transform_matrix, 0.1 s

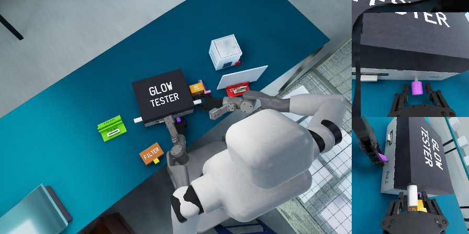R 383 -49 111, 55 70 -45, 70 -9 71, 39. L 353 72 32, 73 -34 -59, -13 -92 38, 38. Camera 64 237 1263, 24 -12 -96, -43 -90 1
right matrix: -0.453 0.699 0.553 0.383 0.709 -0.093 0.699 -0.049 0.540 0.709 -0.453 0.111; gripper: 0.039
left matrix: 0.674 -0.127 0.728 0.353 0.198 -0.918 -0.343 0.072 0.712 0.375 -0.594 0.032; gripper: 0.038

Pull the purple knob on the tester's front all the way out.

right matrix: -0.452 0.700 0.552 0.383 0.708 -0.095 0.700 -0.049 0.543 0.708 -0.453 0.111; gripper: 0.040
left matrix: 0.673 -0.127 0.728 0.355 0.199 -0.918 -0.344 0.071 0.712 0.376 -0.593 0.032; gripper: 0.039
